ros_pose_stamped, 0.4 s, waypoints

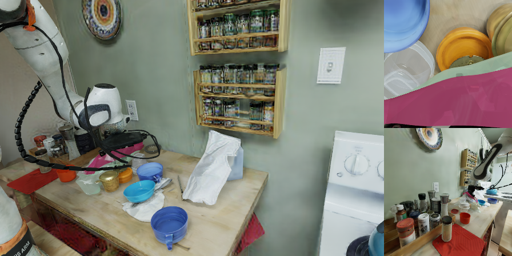R 447 127 72, 9 18 -98, -88 48 1, 29. Camera -82 -608 527, 78 52 -35, 53 -84 -8
pose: {position: {x: 0.4469, y: 0.1268, z: 0.0718}, orientation: {x: -0.508, y: 0.856, z: 0.054, w: 0.086}}
gripper: {position: 0.0287}

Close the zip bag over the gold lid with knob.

pose: {position: {x: 0.4421, y: 0.1194, z: 0.1096}, orientation: {x: -0.507, y: 0.856, z: 0.054, w: 0.086}}
gripper: {position: 0.0280}
